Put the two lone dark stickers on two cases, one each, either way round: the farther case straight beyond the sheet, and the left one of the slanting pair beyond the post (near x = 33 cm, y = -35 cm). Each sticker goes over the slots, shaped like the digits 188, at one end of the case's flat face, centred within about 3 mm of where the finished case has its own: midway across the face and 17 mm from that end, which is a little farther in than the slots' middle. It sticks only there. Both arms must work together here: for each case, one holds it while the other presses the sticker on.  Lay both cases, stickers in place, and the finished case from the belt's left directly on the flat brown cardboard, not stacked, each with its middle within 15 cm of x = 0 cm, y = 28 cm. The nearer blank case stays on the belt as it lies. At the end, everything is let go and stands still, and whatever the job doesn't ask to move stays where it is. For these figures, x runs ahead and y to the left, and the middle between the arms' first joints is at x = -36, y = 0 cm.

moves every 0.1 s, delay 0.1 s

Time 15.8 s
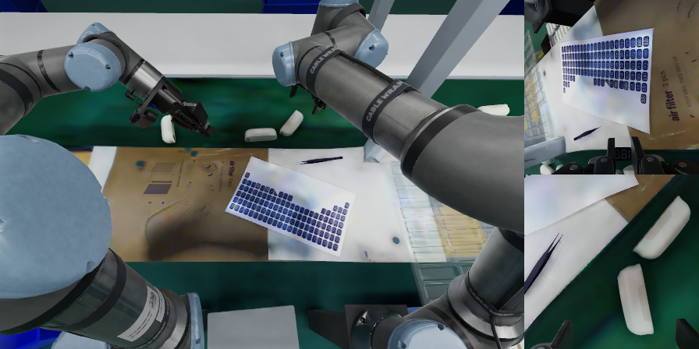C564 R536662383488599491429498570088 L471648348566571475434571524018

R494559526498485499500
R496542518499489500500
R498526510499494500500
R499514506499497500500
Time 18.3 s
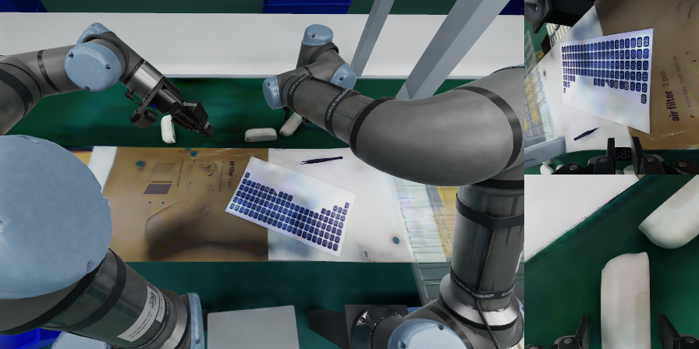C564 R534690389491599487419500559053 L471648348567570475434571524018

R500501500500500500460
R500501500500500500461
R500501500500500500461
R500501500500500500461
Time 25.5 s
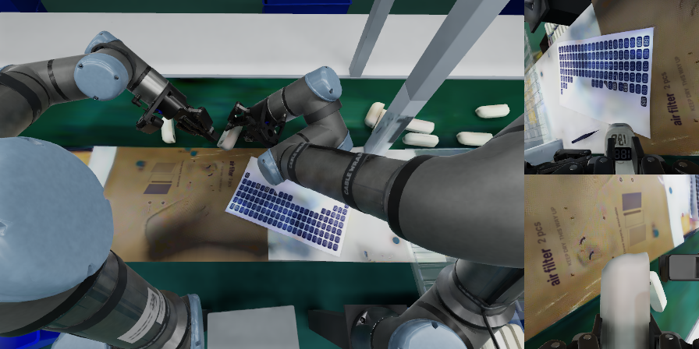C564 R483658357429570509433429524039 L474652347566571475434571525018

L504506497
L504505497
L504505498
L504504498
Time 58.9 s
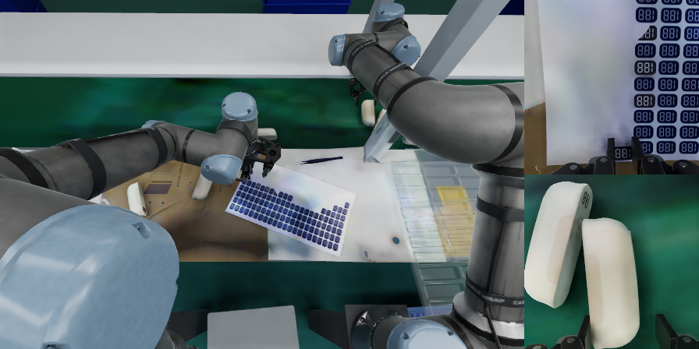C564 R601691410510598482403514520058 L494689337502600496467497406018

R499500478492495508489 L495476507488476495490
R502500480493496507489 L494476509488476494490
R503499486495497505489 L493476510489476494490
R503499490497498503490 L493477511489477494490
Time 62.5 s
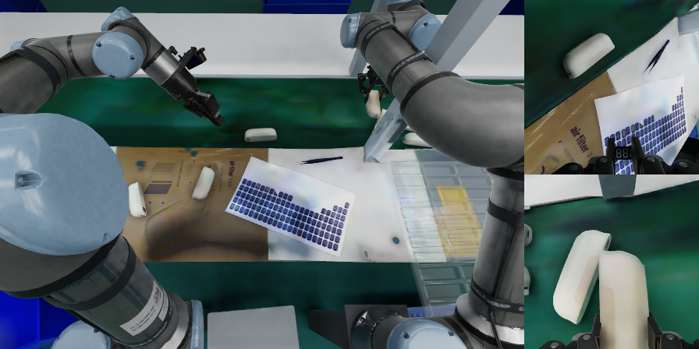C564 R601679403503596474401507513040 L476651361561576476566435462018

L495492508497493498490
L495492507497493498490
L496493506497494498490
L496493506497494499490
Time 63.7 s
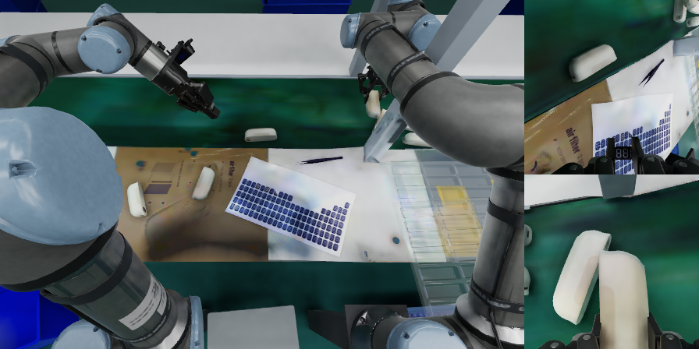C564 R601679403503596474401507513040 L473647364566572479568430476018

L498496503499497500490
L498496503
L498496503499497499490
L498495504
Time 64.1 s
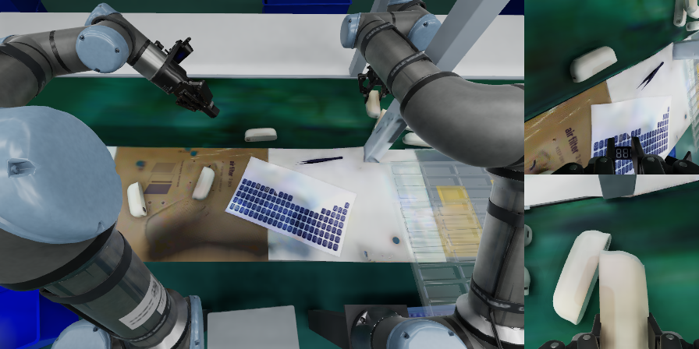C564 R601679403503596474401507513040 L473647365567572480568430479018

L498495504499497499490
L498495504499497499490
L498496503
L498497502
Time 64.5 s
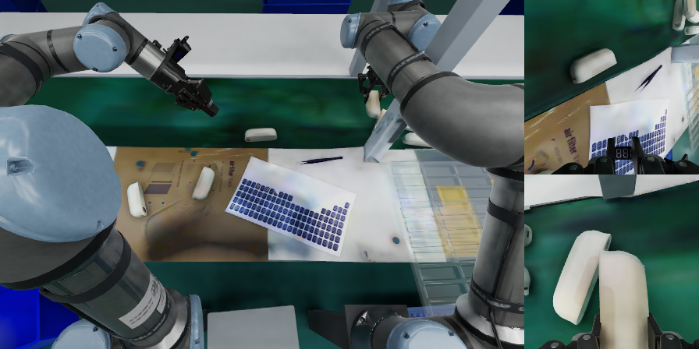C564 R601679403503596473401507513040 L472646365568571481568429481018

L499497502
L499498501
L499498501
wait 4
R498500500500499500490
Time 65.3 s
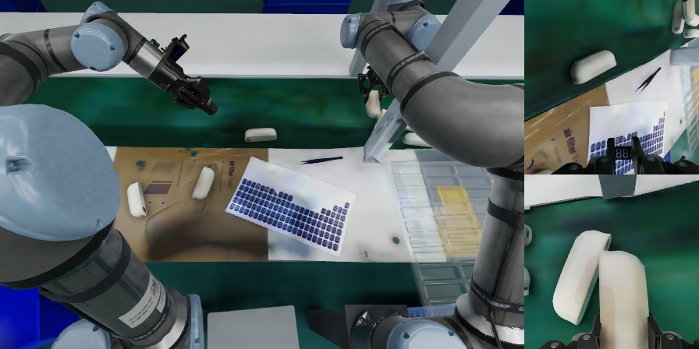C564 R601679403503596473401507513040 L472645366569570482568429482018

R493501502501496501490
R484502505503491502490
R473504508506486504490
R462505511508480505490
R450504513511474506490
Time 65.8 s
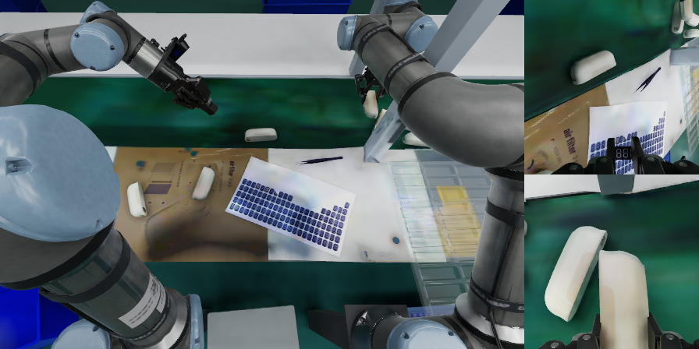C564 R598680404504597476400505507040 L472645366568571482568429481018

R438504514513468507490
R427504514515462508490
R418503513516456508490
R409501510518451508490
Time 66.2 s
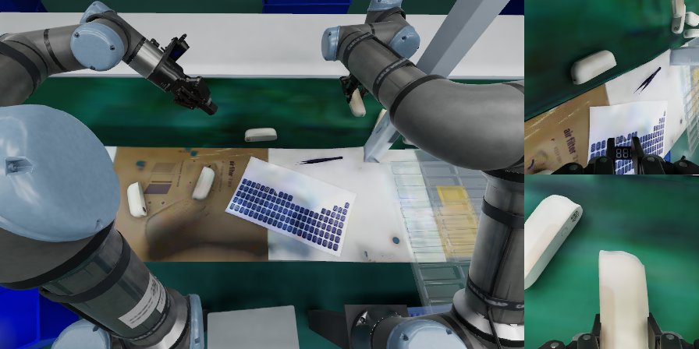C564 R585681407503599486402500482040 L472645366568571482568429481018

R401499506520447508490
R395497500522444508490
R390494494524441507490
R387491486525439506490
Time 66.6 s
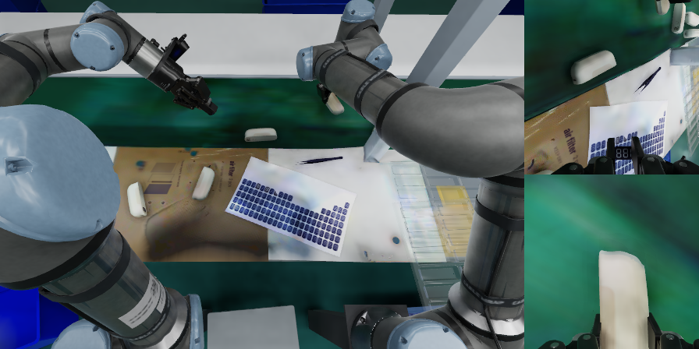C564 R562682409498600502418500443040 L472645366568571482568429481018

R385487479527437505490
R385483471528436503490
R387480462530436502490
R390477454531437501490
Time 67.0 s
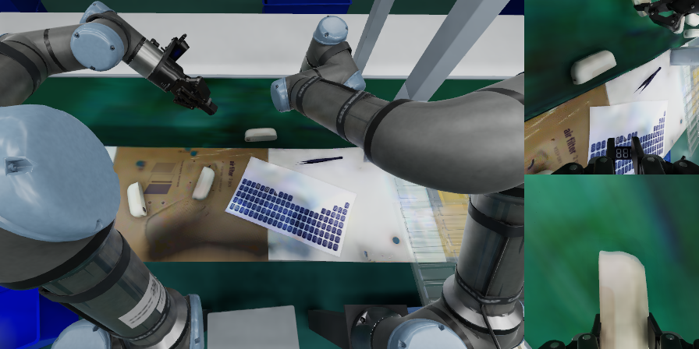C564 R531679403486596522463515408040 L472645366568571482568429481018

R395474447532438500490
R401471441533440499490
R408468436534442499490
R417467432534445499490
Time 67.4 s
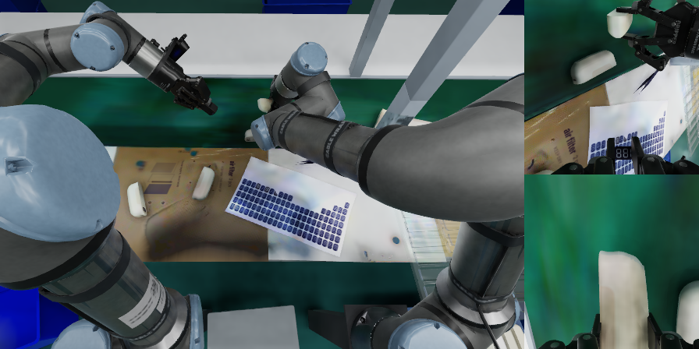C564 R509674393472590534505537407040 L472645366568571482568429482018

R425466429534448499490
R434466428533451498490
R443466430532456498490
R451468433531460499490
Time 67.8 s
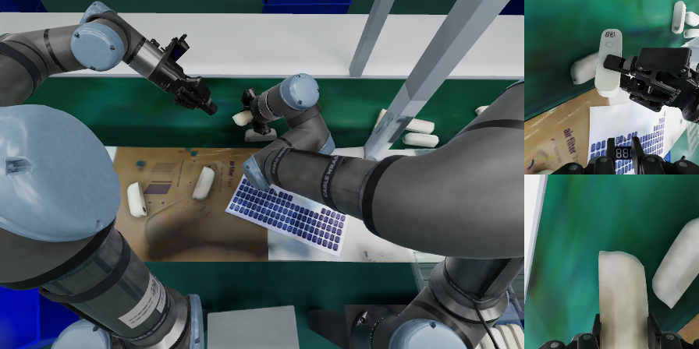C564 R491667376456579542542560432040 L472645366568571482568429481018

R460470437528465499490
R467473443525470499490
R475476451522475500490
R481481460517480500490
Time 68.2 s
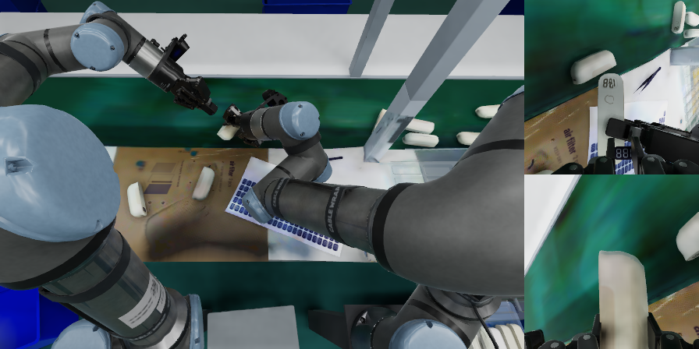C564 R480660361443569544559572464040 L472645366568571482568429482018

R487485471513486500490
R492490481508491500490
R495494489505495500490
R498496494502497500490
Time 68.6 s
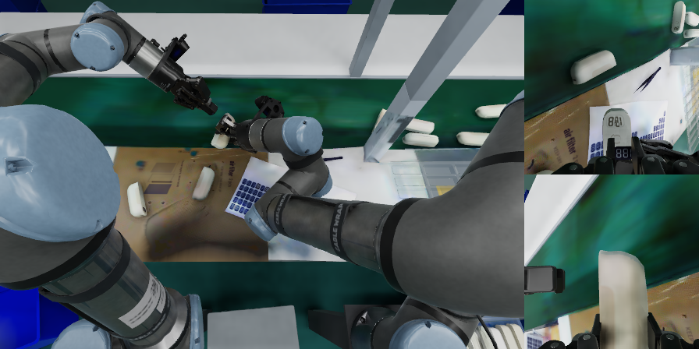C564 R477656354437564544563575480040 L472645366568571482568429482018

R499498497
R499498498
R500498498
R500499499
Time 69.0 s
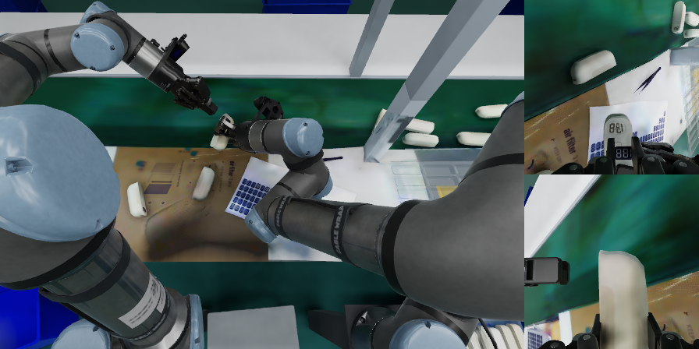C564 R476656353436564544563575483040 L472645366568571482568429482018

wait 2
L503503500
L505506501
L507508501
L507510501
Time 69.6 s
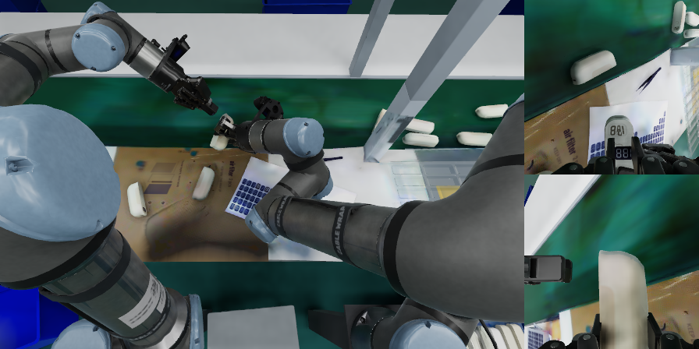C564 R476655352436564543563575483040 L472646366568571482568429482018

L507510501
L507509501
L506507501
L505507500
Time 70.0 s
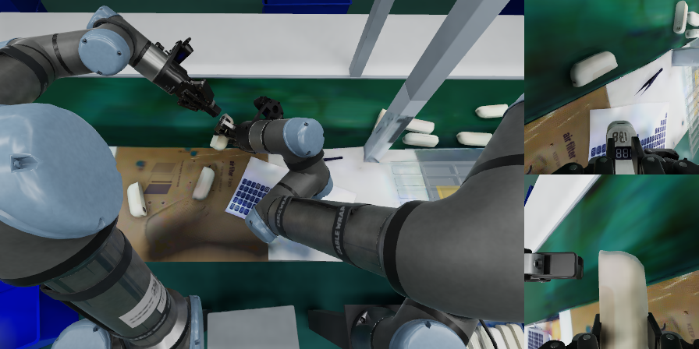C564 R476655352436564543563575483040 L474648366568571482568429482018

L505506500
L505506500
L505506500
L504505500
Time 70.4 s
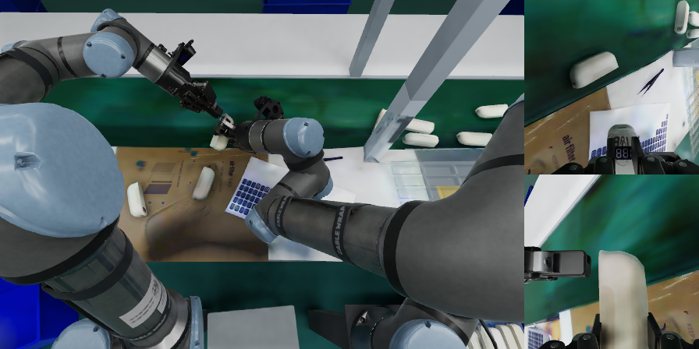C564 R476655352436564543563575483040 L475649366568571482568429482018

L504505499
L503504499
L503504499
L503503499
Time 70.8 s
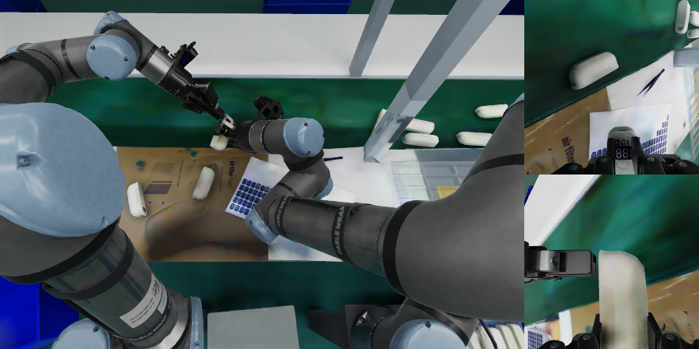C564 R476656352436564543564575483040 L476650366568571482568429482018

L503503499
L503503499
L503504499
L503504499
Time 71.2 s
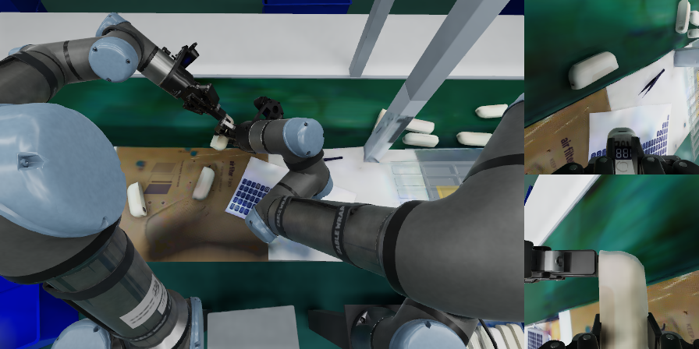C564 R476656352436564543564575483040 L477651366568570482568429482018

L503504499
L503503499
L503504499
L503504499
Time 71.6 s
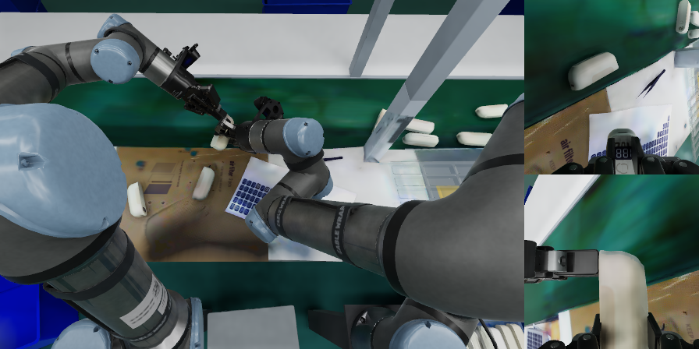C564 R477656352437564543564575482040 L478652366569571482568429481018

L503503499
L502503499
R499498500 L502503499
R499498500 L501502498
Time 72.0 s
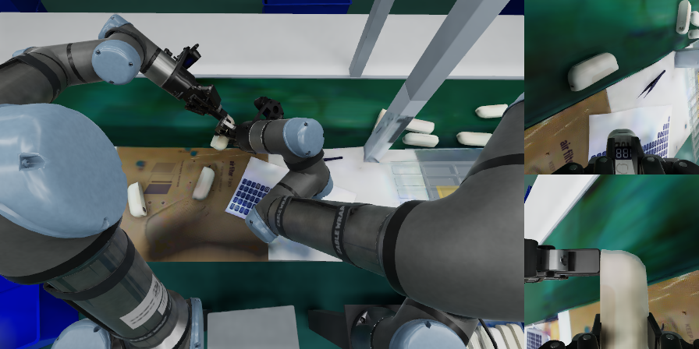C564 R477656352437564543564575482040 L478652366569571482568429481018

R499498500 L501502498
R499498500 L501502498
R499498500 L501502498
R499498500 L501502498
R499498500 L501502498
R499498500 L501502498
R499498500 L501502499
R499498500 L501502499
R499498500 L501502499
R499498500 L500501499499500500514
R499498500 L499500499499500500508
R499497500 L499500499499500500508
R499497500 L499500499499500500508
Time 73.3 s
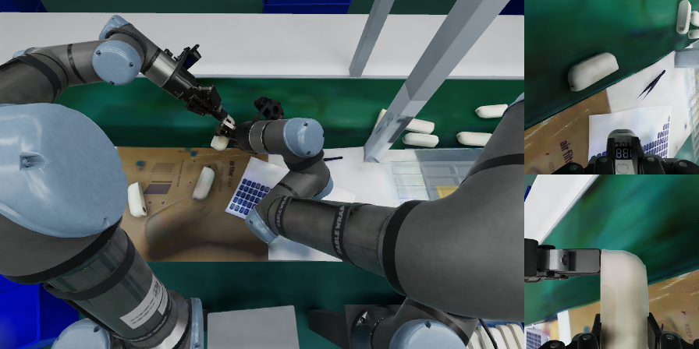C564 R477656352437564543564575482040 L478652366569570482568429482026

R499498500 L498499500
R499498500 L498498500
R499498500 L495495501
L493493502
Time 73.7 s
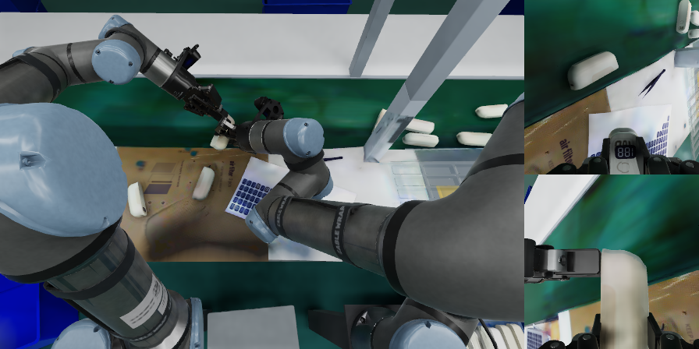C564 R477656352436564544564575482040 L478652366569570481568429482026

L489489503500500501536
L486486504500500501536
L484484505500500501536
L483482505501500500535
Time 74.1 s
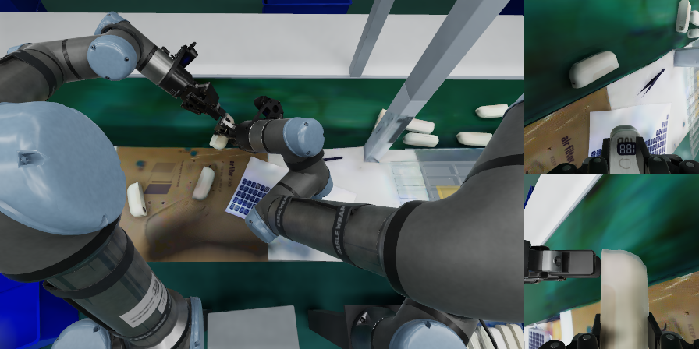C564 R476655352436563544563576483040 L476650366568570481568429482034

L487485504501500500521
L491489503501500500505
L494493502
L497495502
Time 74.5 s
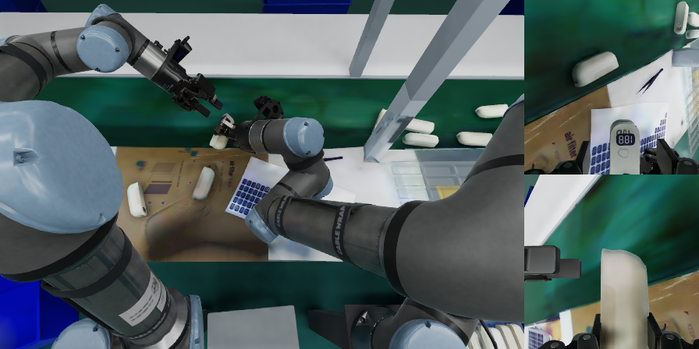C564 R476655352436564544563575483040 L473647367568570481568429482062

L498497501
L499498501
hold
hold
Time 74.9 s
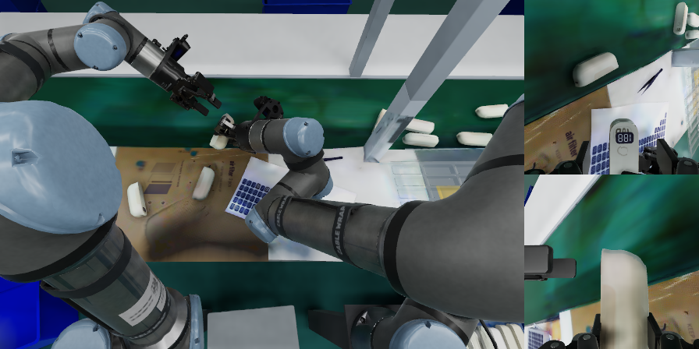C564 R476655352436564544563575483040 L472646367568571481568429482062

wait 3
L490497498
L462489491500499501500
L424477478500499502500
L386463460
L401467463
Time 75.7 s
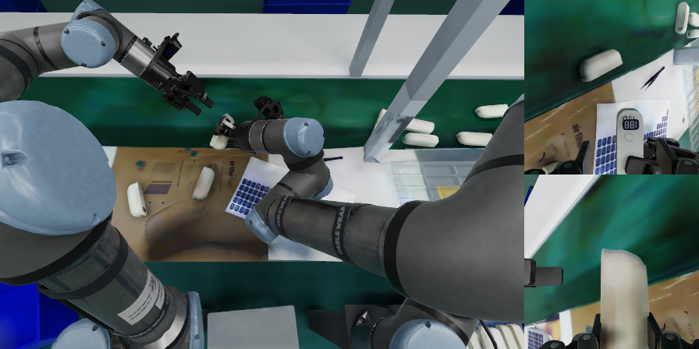C564 R476655352436564543563575483040 L464644366568571482569430482062

L385458446
L382451429
L407460440
L409455429
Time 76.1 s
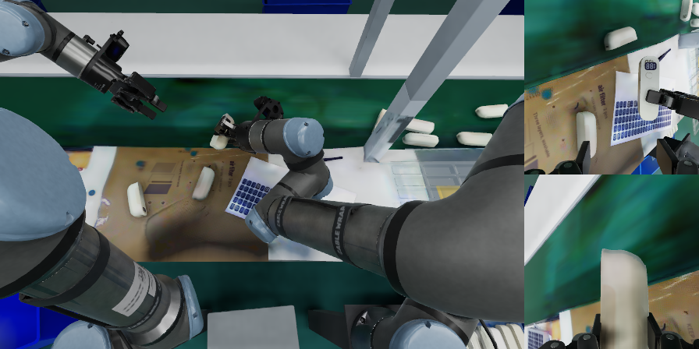C564 R476655352436564543563575483040 L437634354567572482570431482062

L423457428499501498500
L438463436
L457473453
L475483470
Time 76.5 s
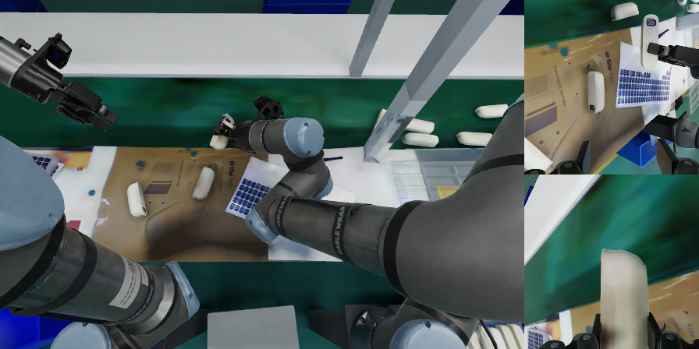C564 R476655352436564543563575483040 L417624337567572482569430482062

L487491484
L494496492
L497498496
L499499498
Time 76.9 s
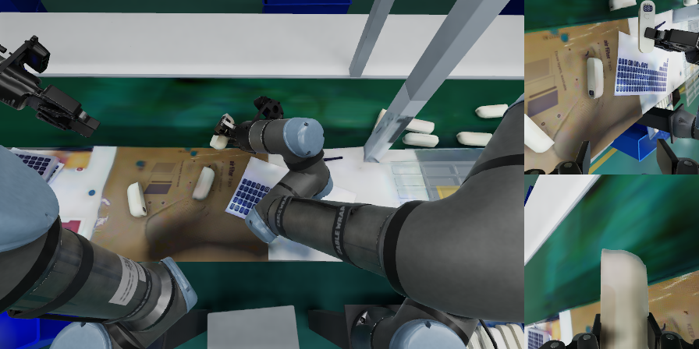C564 R476655352436564543563575483040 L412621331568571481569429482062

hold
hold
L501501502
L501501502
L501501502
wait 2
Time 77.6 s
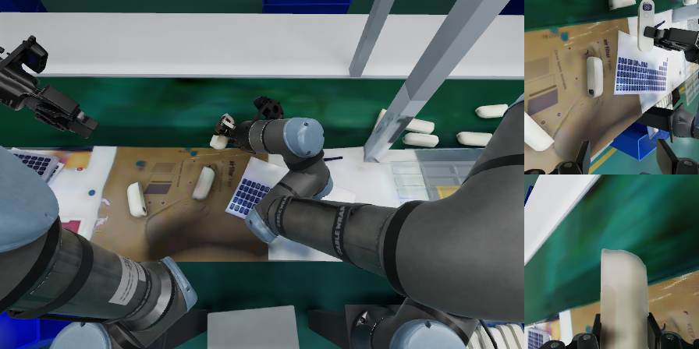C564 R476655352436564543563575483040 L412621331568571481569429482062

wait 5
R497502500501499499490
R490507501502496495490
R480515502503491489490
R468524503505485482490
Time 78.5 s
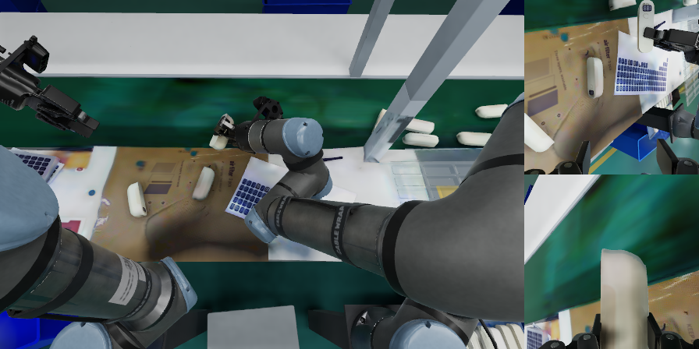C564 R475656352437565543565574484040 L413621332568571481569429482062

R457533502506479476490
R447541499507472471490
R441546496508467467490
R438548491508462464490
